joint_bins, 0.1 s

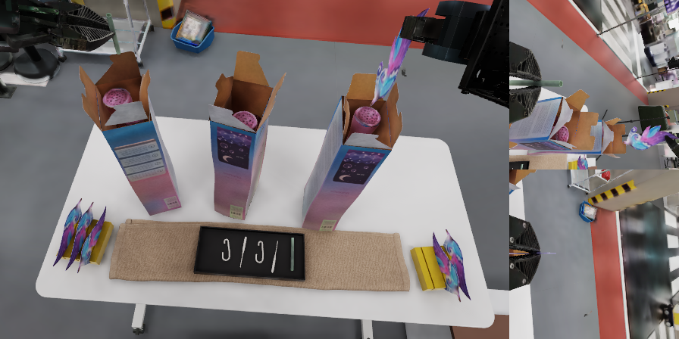R joints 172 -2 -179 -102 174 26 -6, 561 -240 634, 82 -4 -57, -10 -99 -7, 1. L joints -94 48 -54 -65 40 27 -76, 628 220 556, 35 -84 -41, -94 -28 -22, 7. Camera 156 2 937, 50 -5 -86, -1 -100 5

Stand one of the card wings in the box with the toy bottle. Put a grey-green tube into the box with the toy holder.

128 125 130 122 128 122 131 0 130 128 129 129 129 126 129 0
